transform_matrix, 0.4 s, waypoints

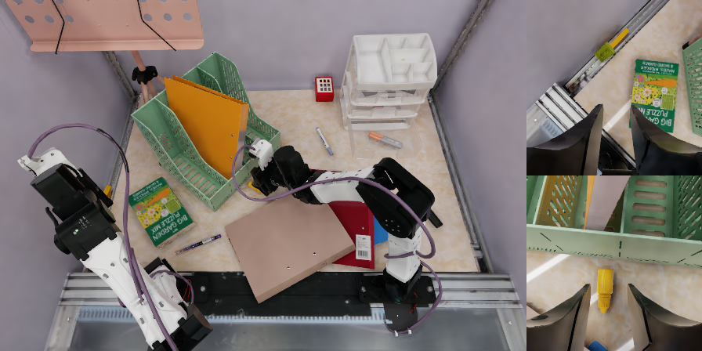R 321 71 66, 47 74 -48, 83 -56 -4, 43. L 139 440 288, 58 57 -58, 70 -71 0, 30. Camera -169 13 937, 50 4 -87, 1 -100 -4
right matrix: 0.302 0.827 0.474 0.321 0.380 -0.561 0.736 0.071 0.875 -0.042 -0.483 0.066; gripper: 0.043
left matrix: 0.409 0.705 0.579 0.139 0.409 -0.709 0.574 0.440 0.815 0.002 -0.579 0.288; gripper: 0.030

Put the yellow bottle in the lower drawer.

right matrix: 0.294 0.811 0.507 0.323 0.368 -0.585 0.723 0.085 0.882 -0.026 -0.470 0.050; gripper: 0.044
left matrix: 0.409 0.704 0.581 0.139 0.409 -0.710 0.573 0.440 0.815 0.003 -0.579 0.288
